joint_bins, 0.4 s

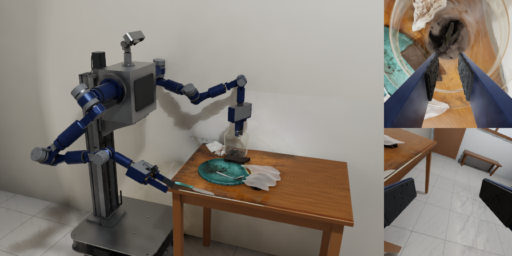R joints -137 68 119 -144 34 34 -14, 391 -396 123, 92 1 -38, 12 -96 26, 86. L joints 5 116 -139 -48 -122 -114 41, 542 283 140, 0 0 -100, 46 89 0, 25. Camera 947 -1614 875, -32 88 -34, 94 34 0

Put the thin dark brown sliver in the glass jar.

128 128 128 128 128 128 128 255 99 148 129 110 139 103 74 74
